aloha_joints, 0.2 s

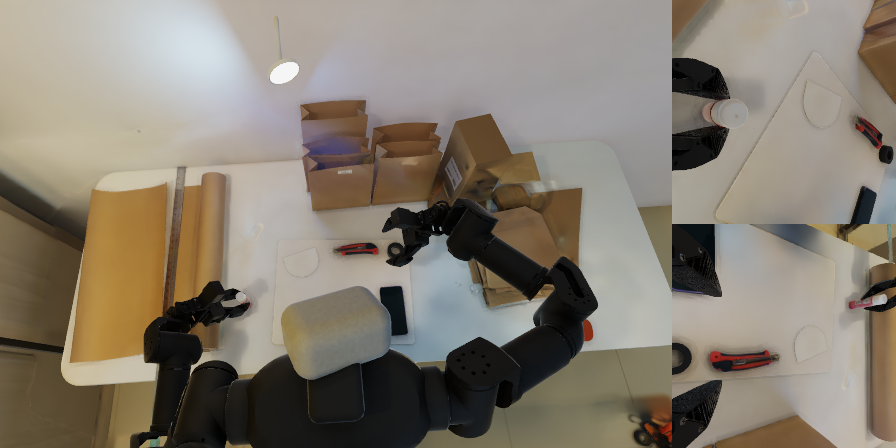R joints -55 -63 69 -106 -27 26 55, 421 -163 163, 0 58 -82, 100 0 0, 92. L joints 28 29 15 -116 -13 22 -67, 312 286 57, 33 -55 -77, -86 -50 0, 28. Camera 19 -11 1317, 39 -1 -92, -6 -100 -2
[0.481, 0.504, 0.270, -2.024, -0.230, 0.389, -1.171, 0.31, -0.958, -1.092, 1.196, -1.856, -0.469, 0.453, 0.966, 1.00]

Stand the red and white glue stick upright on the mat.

[0.489, 0.506, 0.286, -2.065, -0.227, 0.422, -1.189, 0.00, -0.958, -1.092, 1.196, -1.856, -0.469, 0.453, 0.966, 1.00]
